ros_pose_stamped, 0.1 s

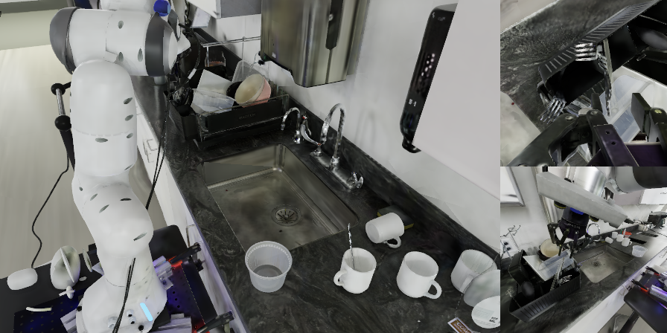R 321 602 287, 18 32 -93, 44 82 37, 32. Camera 22 -614 780, 36 73 -59, 90 -44 0
pose: {position: {x: 0.3212, y: 0.6024, z: 0.2867}, orientation: {x: 0.243, y: 0.952, z: 0.181, w: 0.051}}
gripper: {position: 0.0316}

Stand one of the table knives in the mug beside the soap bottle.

pose: {position: {x: 0.3243, y: 0.6061, z: 0.2840}, orientation: {x: 0.243, y: 0.952, z: 0.181, w: 0.051}}
gripper: {position: 0.0322}
